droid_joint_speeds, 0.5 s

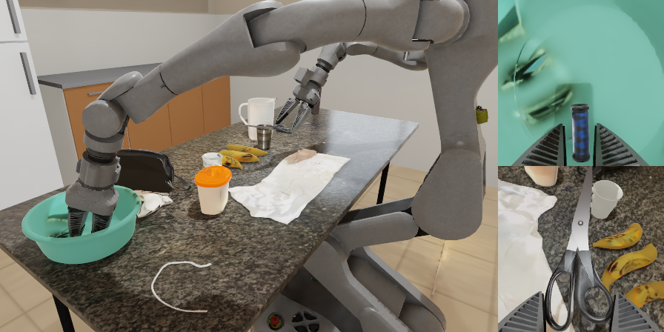R joints -40 -69 -31 -133 32 -54 47, 475 -99 152, 27 54 -80, 96 -24 17, 70. L joints -20 63 126 -50 -37 15 -42, 580 659 28, 30 16 -94, -73 -59 -34, 30. Camera -111 962 505, 53 -75 -40, -81 -58 0

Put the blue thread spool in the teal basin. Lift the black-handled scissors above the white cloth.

[0.00, 0.00, 0.00, 0.00, 0.00, 0.00, 0.00, 0.50, -0.46, 0.27, 0.10, -0.49, 0.24, 0.29, -0.14, 0.73]
